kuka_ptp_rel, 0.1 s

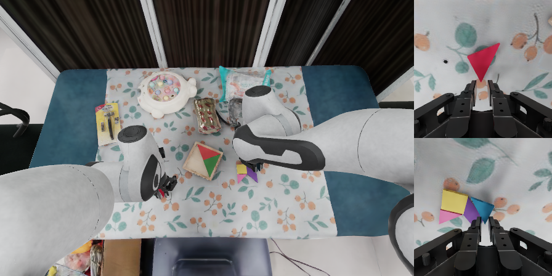R joints -32 34 40 -121 -31 120 -36, 469 -209 37, -36 -14 -92, 34 -94 1, 11. L joints -26 14 10 -145 -16 144 -59, 380 133 36, -25 -6 -97, 22 -98 0, 18. Camera 226 -21 840, 41 -1 -91, -2 -100 0

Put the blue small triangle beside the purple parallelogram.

R: PTP_REL {A1 0.09, A2 0.13, A3 -0.11, A4 0.11, A5 -0.30, A6 -0.32, A7 -0.60}
R: GRIP(0.2)
L: GRIP(17.3)
